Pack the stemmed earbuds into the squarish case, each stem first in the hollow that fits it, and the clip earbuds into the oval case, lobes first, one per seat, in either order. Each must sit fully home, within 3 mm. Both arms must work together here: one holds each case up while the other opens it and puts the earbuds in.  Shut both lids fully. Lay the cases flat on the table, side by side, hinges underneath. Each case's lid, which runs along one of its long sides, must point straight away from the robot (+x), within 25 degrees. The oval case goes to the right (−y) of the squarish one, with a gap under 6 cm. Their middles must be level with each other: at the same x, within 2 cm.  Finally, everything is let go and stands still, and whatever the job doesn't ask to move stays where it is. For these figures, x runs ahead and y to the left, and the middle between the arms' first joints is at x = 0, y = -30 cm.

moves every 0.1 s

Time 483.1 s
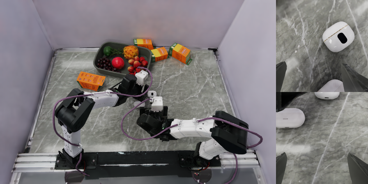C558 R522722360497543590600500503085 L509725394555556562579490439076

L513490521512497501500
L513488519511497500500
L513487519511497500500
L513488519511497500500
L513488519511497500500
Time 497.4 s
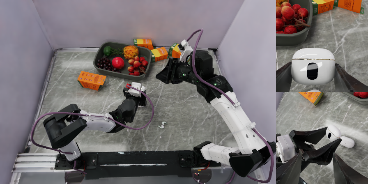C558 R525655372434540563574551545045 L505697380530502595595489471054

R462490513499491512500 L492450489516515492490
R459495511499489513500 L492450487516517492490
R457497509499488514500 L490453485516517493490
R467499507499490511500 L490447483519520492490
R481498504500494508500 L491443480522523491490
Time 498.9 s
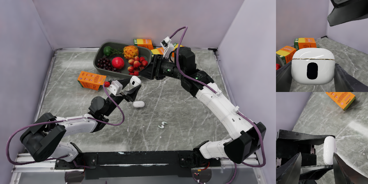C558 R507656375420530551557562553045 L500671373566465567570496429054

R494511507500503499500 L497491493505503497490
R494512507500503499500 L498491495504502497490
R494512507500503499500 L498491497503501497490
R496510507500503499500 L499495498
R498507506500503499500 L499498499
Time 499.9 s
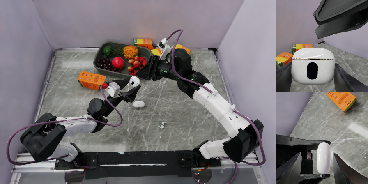C558 R504658376420529553558562553045 L500669371566460563568497427054

R501506503
R501505501
R501503500
hold
L500502501
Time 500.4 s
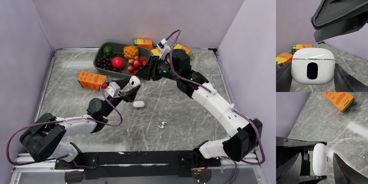C558 R504659377421530553559562552045 L500668371566460563568497427054

L500502501
L500502501
hold
hold
hold
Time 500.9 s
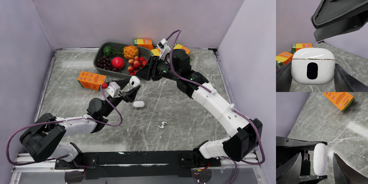C558 R504659377421531553559562552045 L500669371567461563568497427054

R498505499
R495509498
R494511498500501500500
R493505499
R494499500503501502500
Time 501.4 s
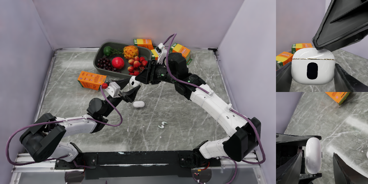C558 R504665376422535552561562550045 L500669371567461563568497427054

R494495501504501503500
R493497500504501503500
R493497499504501503500
R493495499504501503500
R495491500504501503500
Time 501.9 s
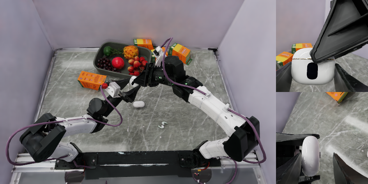C558 R502669375423536552562561549045 L500669371567461563568497427054

R497488501504501504500
R498487501504501504500
R498488501504500504500
R498488501504500503500
R498487501504500504500
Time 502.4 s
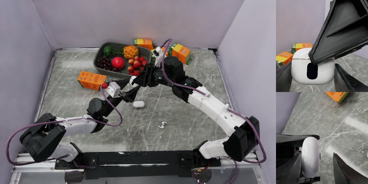C558 R501669375423535553562561549045 L500669371567461563568497427054

R498488500504500503500
R499490500503500503500
R500492499
R501494499
R501498499
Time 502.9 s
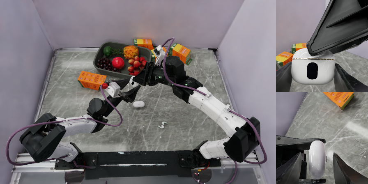C558 R501666375422531554560561551045 L500669371567461563568497427054

hold
hold
R500503500
R500502500
R500502500
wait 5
R501499501
R503497502
R503497502
R503497503
R502496503
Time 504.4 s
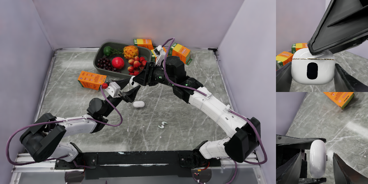C558 R501666375422531554560561551045 L500669371567461563568497427054

R502496502
R501496502
R501495502
R501495502
R501495502
R500495502
R500498501
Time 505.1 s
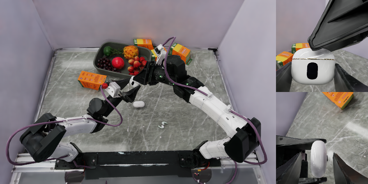C558 R502664375422531555560561551045 L500669371567461563568497427054

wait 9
R499503500
R498504499
R498504499
R498504499
R499504500
R499504500
R499504500
R500504500
R500504500
R500504500
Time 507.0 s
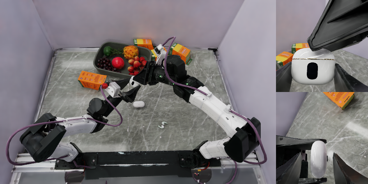C558 R501665375422531554560562551045 L500669371567461563568497427054

R500503500
hold
hold
hold
R499499499500500500494
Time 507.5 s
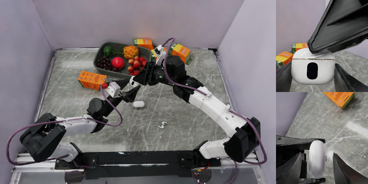C558 R501665375422531554560562551044 L500669371567461563568497427054

R500500499500500500494
R500500499500500500488
R500499499500500500488
R500499499500500500488
R500499499500500500488
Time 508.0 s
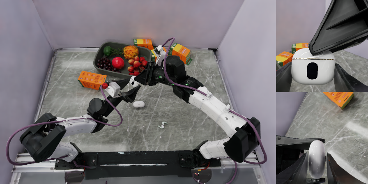C558 R501666375422531554560561551026 L500669371567461563568497427054

R500499499500500500488
R500499500500500500488
R500499500500500500488
R500499500500500500494
R500499500500500500494
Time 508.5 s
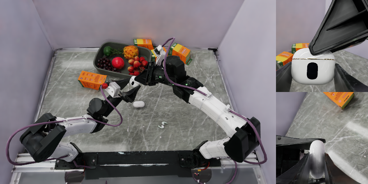C558 R501666375422531554560562551021 L500669371567461563568497427054

R500499500500500500494
R500499500500500500504
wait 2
R501499501494500506500
R503500502489500512500
R504501504484500518500
R504502503480500522500
R504502503479500523500
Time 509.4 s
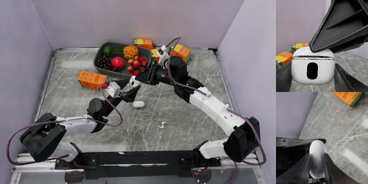C558 R502666376418527551551575542021 L500669371566461564568497427054

R504502503479500523500
R504502503478500523500
R504502503478500523500
R503503504478500524500
R503503504478500524500
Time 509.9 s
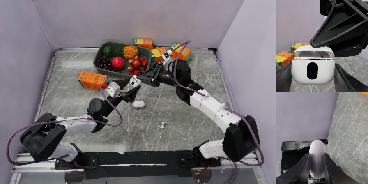C558 R504667377414517548529593521022 L500669371567461563568496426054

R503503504477500524500
R503504504477500524500
R502504503477499524500
R503505503478499524500
R503505502478499524500
